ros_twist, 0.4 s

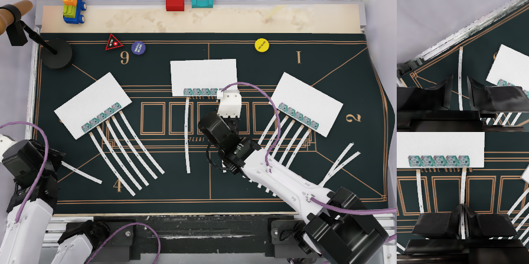R 332 -68 24, 64 -2 -76, -3 -100 0, 8. L 226 465 46, 35 57 -74, 87 -50 2, 36. Camera 209 17 813, 12 -1 -99, -1 -100 1

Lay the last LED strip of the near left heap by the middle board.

right_twist: {linear: {x: -0.001, y: 0.005, z: -0.003}, angular: {x: 0.02, y: 0.00, z: 0.01}}
right_gripper: {position: 0.001}
left_twist: {linear: {x: -0.006, y: 0.000, z: -0.022}, angular: {x: -0.03, y: 0.04, z: 0.00}}
left_gripper: {position: 0.028}
